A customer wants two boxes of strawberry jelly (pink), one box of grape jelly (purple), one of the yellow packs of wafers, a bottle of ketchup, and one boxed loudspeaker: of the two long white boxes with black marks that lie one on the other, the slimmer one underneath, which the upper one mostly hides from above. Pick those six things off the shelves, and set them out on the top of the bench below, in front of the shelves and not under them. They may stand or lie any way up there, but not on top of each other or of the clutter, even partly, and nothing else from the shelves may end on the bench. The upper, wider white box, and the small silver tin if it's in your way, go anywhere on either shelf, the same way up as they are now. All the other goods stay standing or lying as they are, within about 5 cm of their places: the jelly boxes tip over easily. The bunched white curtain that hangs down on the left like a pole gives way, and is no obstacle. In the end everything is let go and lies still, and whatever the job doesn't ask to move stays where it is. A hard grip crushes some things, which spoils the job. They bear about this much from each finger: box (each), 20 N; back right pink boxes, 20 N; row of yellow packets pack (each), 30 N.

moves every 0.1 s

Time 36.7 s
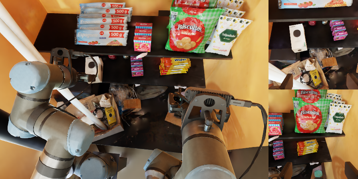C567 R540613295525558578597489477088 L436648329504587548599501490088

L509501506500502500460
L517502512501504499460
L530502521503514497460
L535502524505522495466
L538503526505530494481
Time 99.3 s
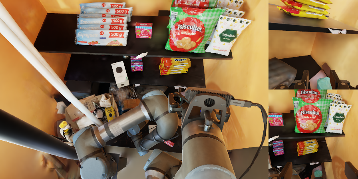C567 R540613295525558578597489477088 L534784346563527572577470444039

L499461534497481475500
L500462534497481475500
L502463532497483474500
L503463531496483474500
L506464529496484473500
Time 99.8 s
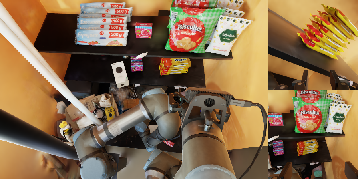C567 R540613295525558578597489477088 L535768360549511586572440466039

L508464528496484473500
L511466526497484473500
L512467525497484473500
L515468523497485472500
L516468522497485472500
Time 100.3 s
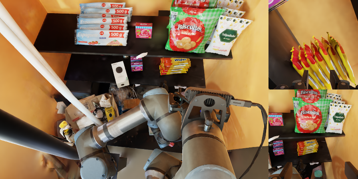C567 R540613295525558578597489477088 L540753372528500596546412487039

L519469520496485472500
L521470518496485472500
L530466520497486474500
L537461521498487475500
L541469517499492484500
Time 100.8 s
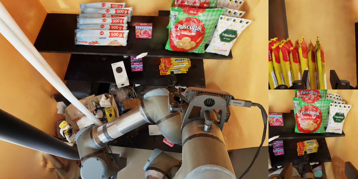C567 R540613295525558578597489477088 L553737382503500600504400499039

L539480510499496492500
L528500501
L517511496
L506512495
L503505498
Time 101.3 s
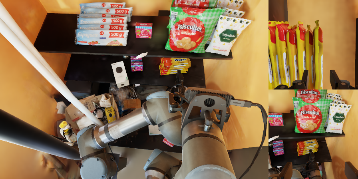C567 R540613295525558578597489477088 L563737382501500600500400500039

hold
hold
L500499510
L500499519
L500499527
L499500527
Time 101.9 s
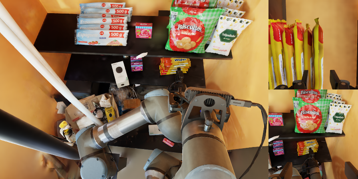C567 R540613295525558578597489477088 L564737388501500600500400500039

L499500523
L499500519
L500500511500500500483
L500500506500500500483
L500501502500500500484
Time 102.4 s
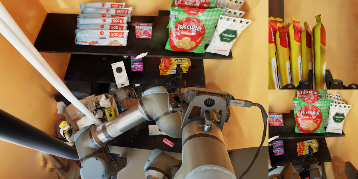C567 R540613295525558578597489477088 L564737394501500600500400500023

L499500502
L499500502
hold
L499494501
L500489501
L500484501
L500483501
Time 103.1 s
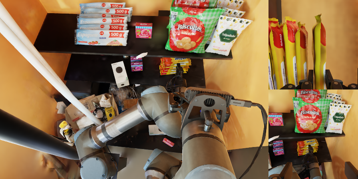C567 R540613295525558578597489477088 L564733395501500600500400500023

L500488500
L500493500
hold
hold
hold
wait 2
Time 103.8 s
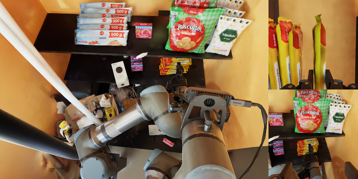C567 R540613295525558578597489477088 L564731395501500600500400500023

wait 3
L488494498
L476487497
L456475494
L445468492
L436465489496502500500
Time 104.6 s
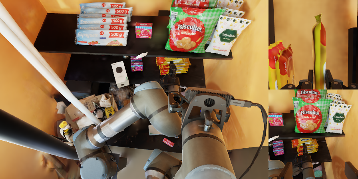C567 R540613295525558578597489477088 L547722392502501600500400501023

L435467488491504500500
L437481482482507499500
L439494476476509499500
L450518467471510499500
L460532464470510499500
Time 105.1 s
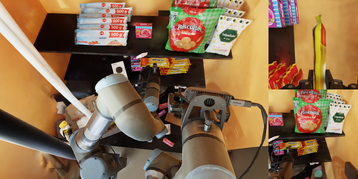C567 R540613295525558578597489477088 L520719382514534593503406533022

L474549461469510499500
L480555460469510499500
L485561459470509500500
L485562458471508501500
L484563458472506502500
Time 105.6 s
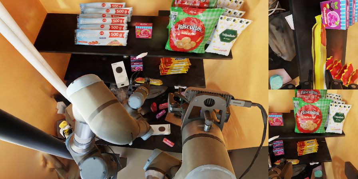C567 R540613295525558578597489477088 L511746364525573564512432573022

L484563458473506502500
L484563458475505502500
L485564458476504503500
L486565460478503504500
L488566462479502504500
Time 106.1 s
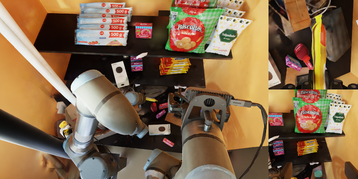C567 R540613295525558578597489477088 L504774345524592530520465592022

L492568465481502505500
L495569466482501505500
L499571471484500506500
L502572473485499506500
L507573479488499506500
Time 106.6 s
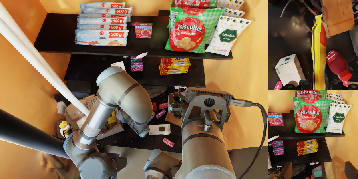C567 R540613295525558578597489477088 L503806331515599504523492597022

L510574481491499506500
L512574487495499504500
L512574490497500502500
L508564495
L505555496
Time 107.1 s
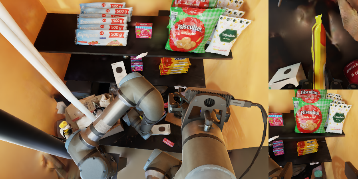C567 R540613295525558578597489477088 L507838326510599498522500597022

L502539498
L501530499
L500519499
L499516499
L499509499
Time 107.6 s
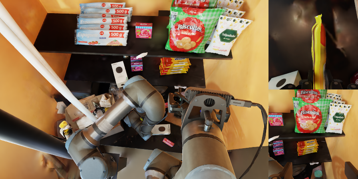C567 R540613295525558578597489477088 L508849326510599498522500597022

L500505500
hold
hold
hold
hold
L499501499500500500517
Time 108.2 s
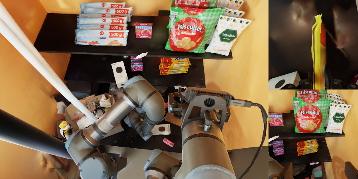C567 R540613295525558578597489477088 L508850326511599498522500597023

L499501499500500500517
L499490499500500500516
L500478500
L501453500
L503438501
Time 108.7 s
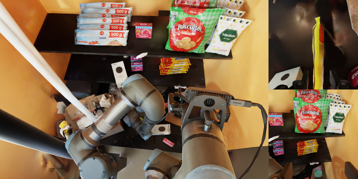C567 R540613295525558578597489477088 L507843326510599497522500597039

L505435501
L507443501
L507458500
L506467500
L504484500
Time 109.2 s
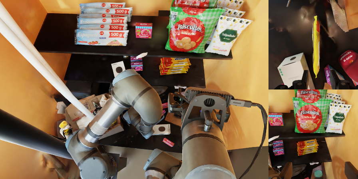C567 R540613295525558578597489477088 L510818325510599497522500597039

L502492500
hold
hold
hold
hold
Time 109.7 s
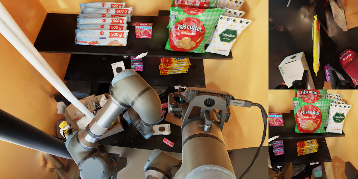C567 R540613295525558578597489477088 L510817325510599497522500597039

hold
hold
hold
hold
hold
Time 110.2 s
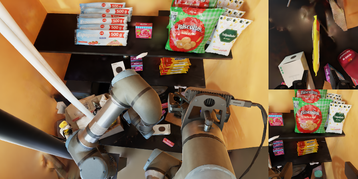C567 R540613295525558578597489477088 L510817325510599498522500597039

hold
hold
hold
hold
hold
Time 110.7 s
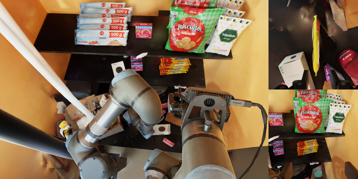C567 R540613295525558578597489477088 L510817325510599498522500597039

done
